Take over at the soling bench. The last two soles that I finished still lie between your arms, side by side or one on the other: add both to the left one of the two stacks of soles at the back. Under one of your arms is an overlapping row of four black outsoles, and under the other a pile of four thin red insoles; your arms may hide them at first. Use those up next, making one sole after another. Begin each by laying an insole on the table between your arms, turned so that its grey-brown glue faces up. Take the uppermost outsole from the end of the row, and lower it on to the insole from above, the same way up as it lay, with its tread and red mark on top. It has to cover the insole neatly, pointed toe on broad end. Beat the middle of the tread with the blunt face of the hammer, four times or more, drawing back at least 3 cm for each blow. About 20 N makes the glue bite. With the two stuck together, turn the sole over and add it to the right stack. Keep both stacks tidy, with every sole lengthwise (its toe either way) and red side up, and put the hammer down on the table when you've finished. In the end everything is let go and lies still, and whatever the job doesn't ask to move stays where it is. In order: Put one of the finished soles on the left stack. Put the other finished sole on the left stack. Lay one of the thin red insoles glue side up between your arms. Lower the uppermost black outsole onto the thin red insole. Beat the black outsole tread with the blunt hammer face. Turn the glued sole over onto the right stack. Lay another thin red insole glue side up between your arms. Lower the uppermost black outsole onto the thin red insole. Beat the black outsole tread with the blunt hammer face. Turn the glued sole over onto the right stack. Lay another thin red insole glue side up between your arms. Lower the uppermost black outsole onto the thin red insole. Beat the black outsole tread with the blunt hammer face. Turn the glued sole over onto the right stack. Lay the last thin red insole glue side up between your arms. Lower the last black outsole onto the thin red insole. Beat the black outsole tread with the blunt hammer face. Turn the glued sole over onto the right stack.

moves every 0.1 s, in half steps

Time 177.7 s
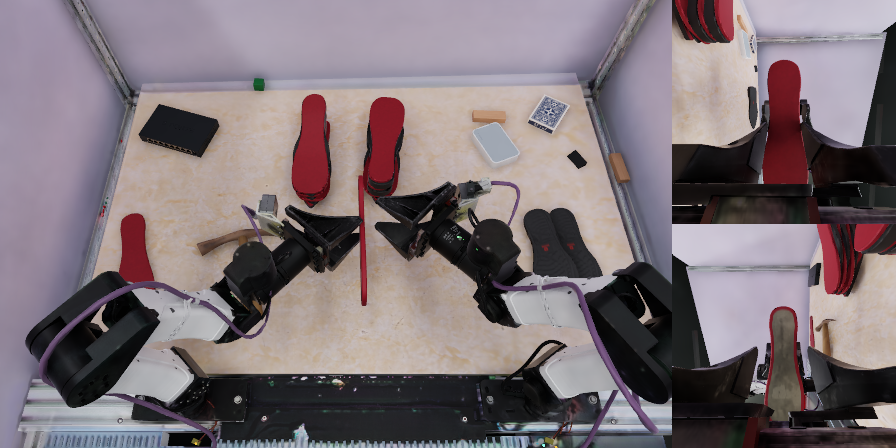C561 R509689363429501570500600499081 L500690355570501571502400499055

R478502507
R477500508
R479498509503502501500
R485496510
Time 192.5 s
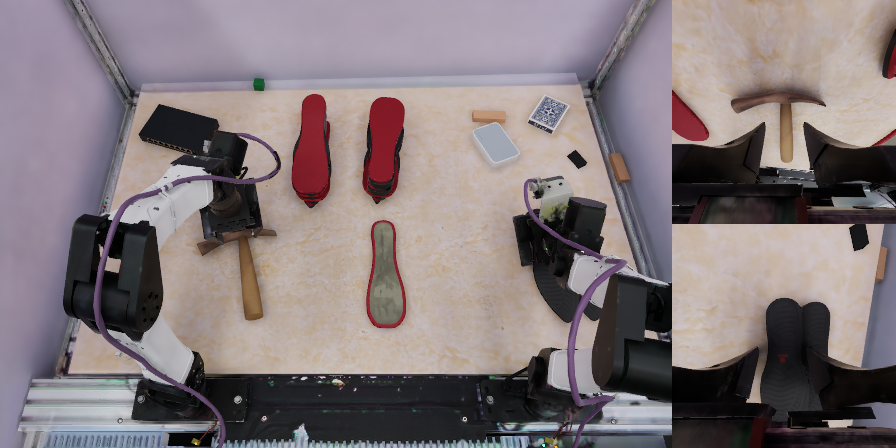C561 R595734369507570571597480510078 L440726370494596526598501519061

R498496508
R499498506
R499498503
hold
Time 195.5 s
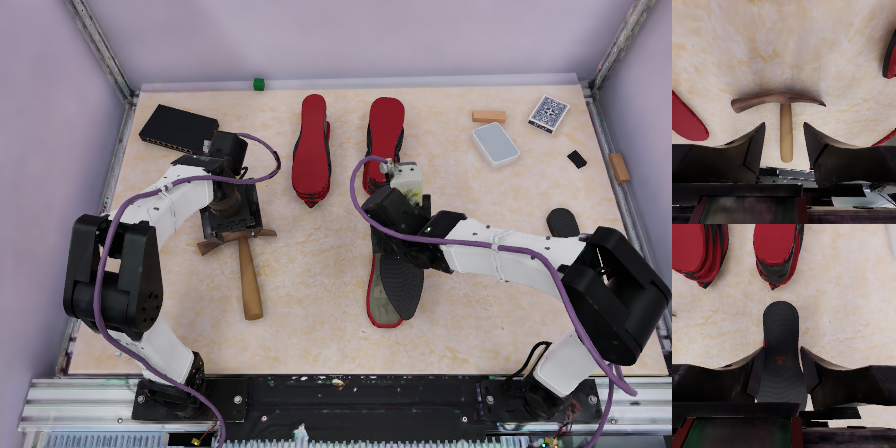C561 R519719368495572569600500507058 L440726370494596526598501519061

R459516510506522506490
R492520513506518501490
R508504516507514500490
R509490518510510501490
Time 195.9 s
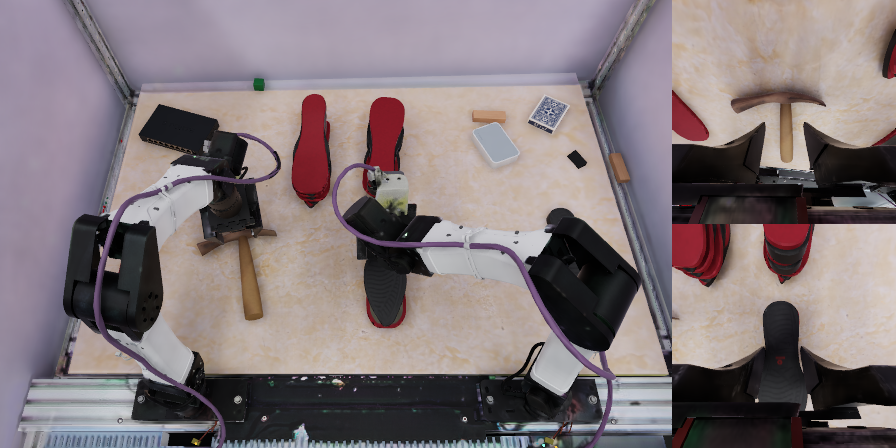C561 R513724366498573569600502501058 L440726370494596526598501519061

R508488516510508501490
R510488515509508499490
R511490514508506497490
R512492511508506497490
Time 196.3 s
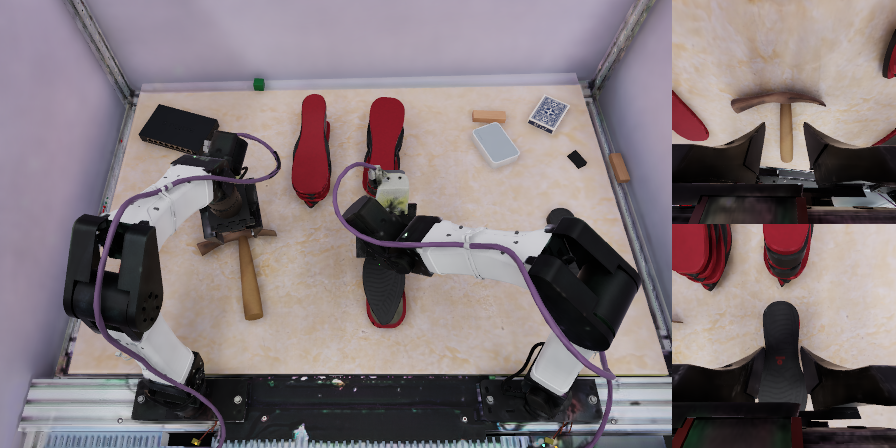C561 R513723367498571570600503500058 L440726370494596526598501519061

R511492510507506496490
R510494508505504497490
R508496505
R504498502
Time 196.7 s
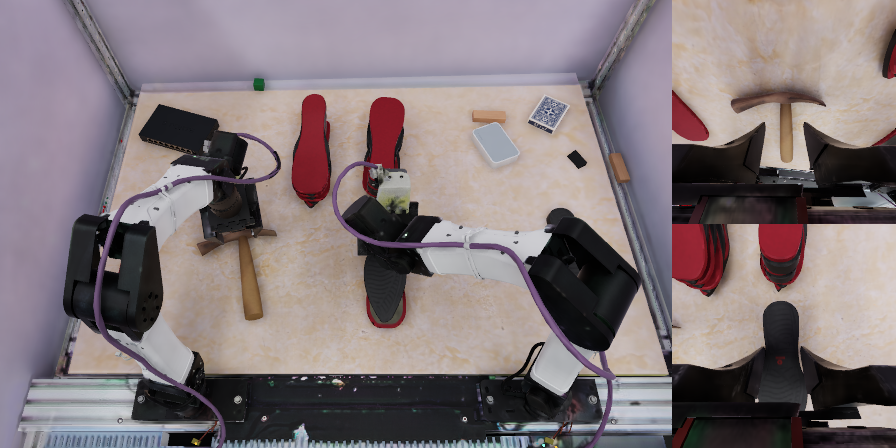C561 R514723368500570572600501498058 L440726370494596526598501519061

hold
hold
hold
R501512502 L500514500499500498485
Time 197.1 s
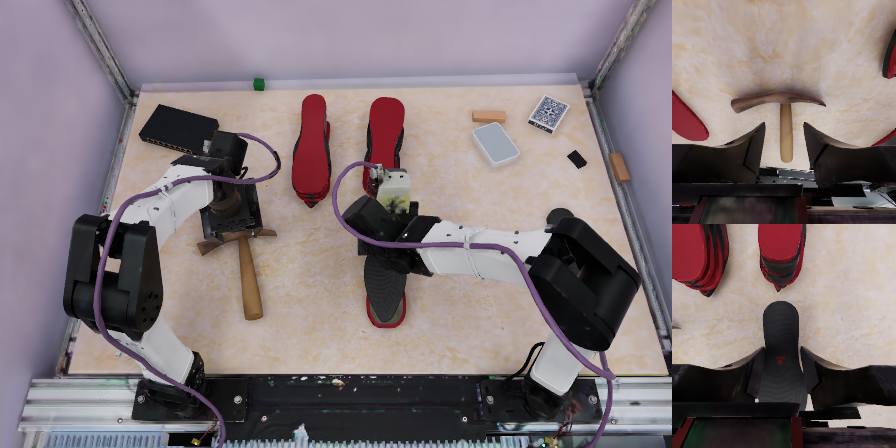C561 R514722368501569572600501498058 L440726370494596526598501519061

R503524501 L503528501499500498485
R503536501497500499490 L503542501500500500489
R503540501 L501554497
R499538503 L501560490
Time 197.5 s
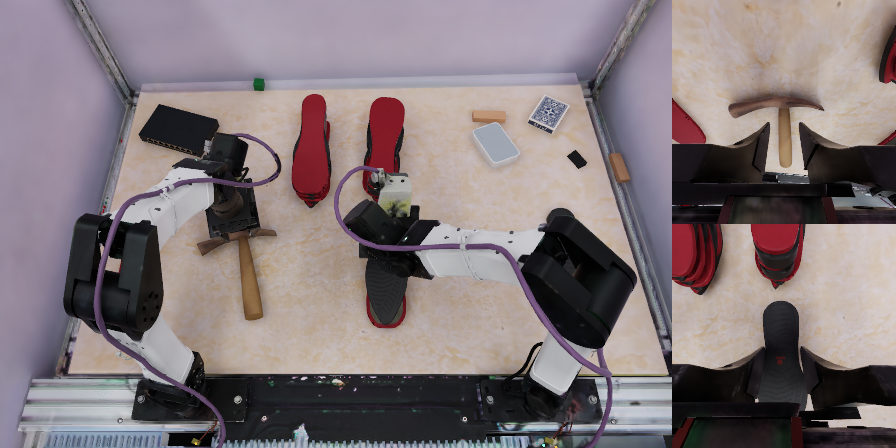C561 R515726368501570572600501497058 L440728371494596529598500519047

R498530501 L501554490494498502500
R497522502 L499548491
R496518501 L499544491
R496520501 L498544489494498502500
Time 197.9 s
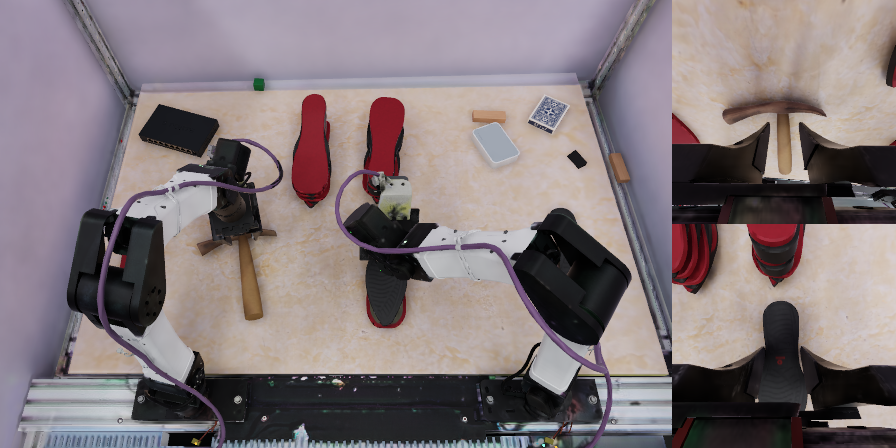C561 R515729369501569572600501497058 L441731372495595529598500519047

R497518499 L498542487493498500500
R499518498496500501490 L498542487493498500500
R499516498 L497542485493498500500
R499514498 L497538485492498503500
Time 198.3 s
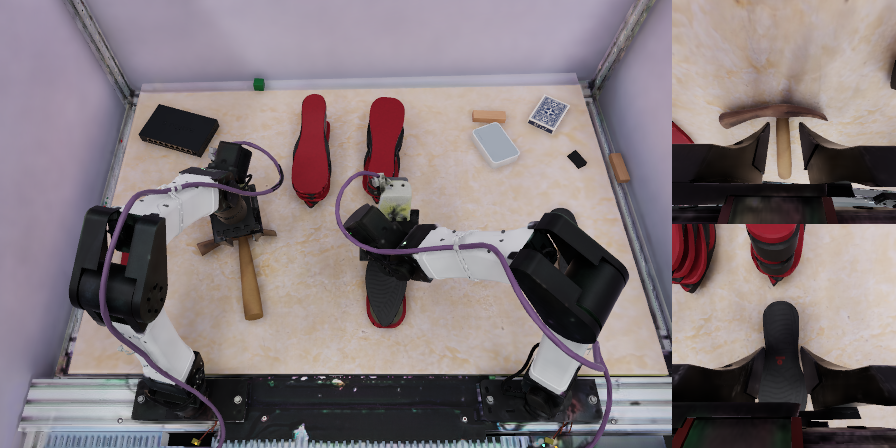C561 R515730369501569572600501497058 L441733372495595530598499519047

R499514498 L496538483491498501500
R498512497 L496532483491498501500
R498512497 L496530483491498501500
R498510497 L496530483492498503500
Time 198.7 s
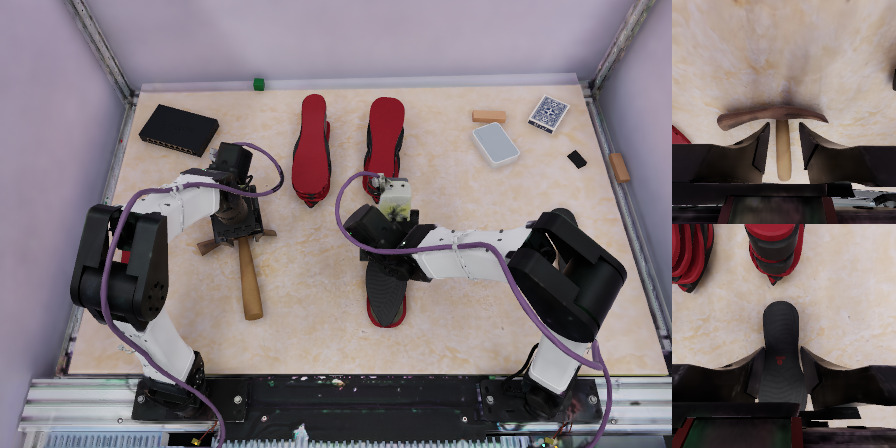C561 R515730369502570572600501497058 L441734372495595530598499519047

R498508497 L495528482492498503500
R498504497 L496526483492498503500
R496502498 L498514489
R496502498 L502504499
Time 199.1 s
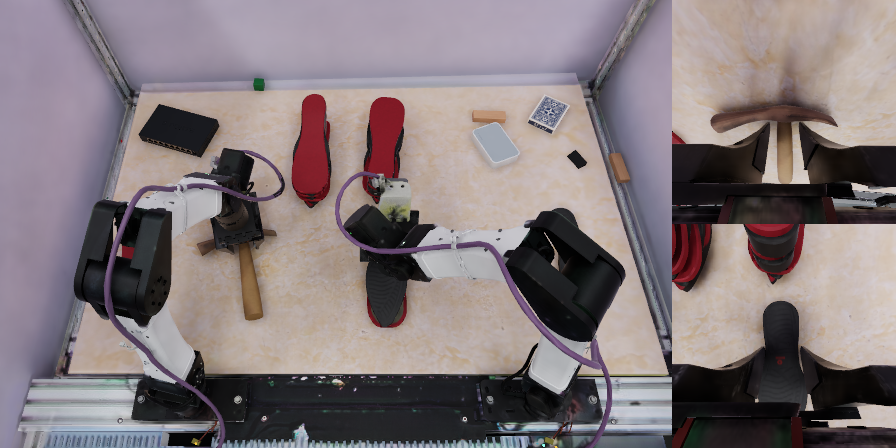C561 R515731369502570571600501497058 L440738370494596526598501520047

hold
hold
hold
hold
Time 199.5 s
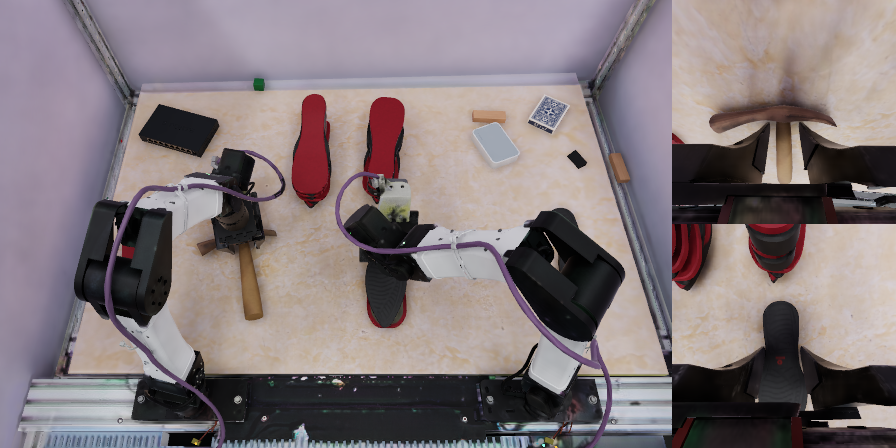C561 R515731369501571571600501497058 L441738370494596526598501520047

hold
R500500500500500500530 L497498499500500500460
R500500500500500500530 L497498499500500500460
R500500500500500500527 L498498501500500500468
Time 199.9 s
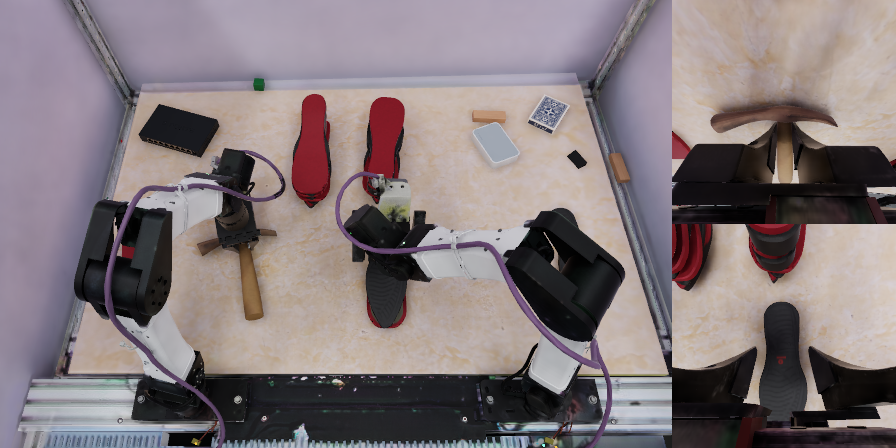C561 R515731369501571571600502497085 L440738370493596526598501520022

L498498501502500499480
L500498500502500499480
L500498500502500499479
hold
R500490500 L500486500
R500480500 L500474500
R502450499 L500440500
R503422498 L498406501
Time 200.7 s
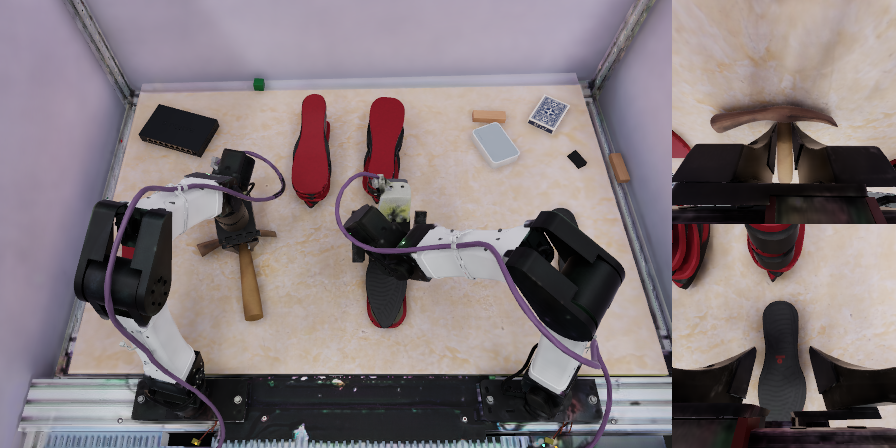C561 R515731368502571570600500497086 L440737368493597524598502520022

R521404491 L501368504
R540398484 L503338519508500497490
R585426462499498498500 L507330522511502495490
R622458445496496493500 L505338508507502496490
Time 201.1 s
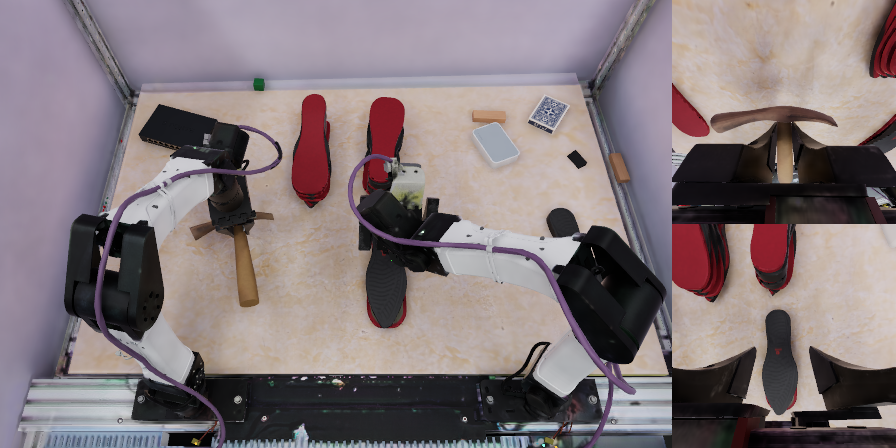C561 R520717367499569573600506496086 L441719371495596526598500520022

R653492427492496488500 L525362486505504485490
R661504421490494488500 L544378472504508473490
R648502427491492489500 L578398461509512451490
R639502431492490491500 L608406461514518434490
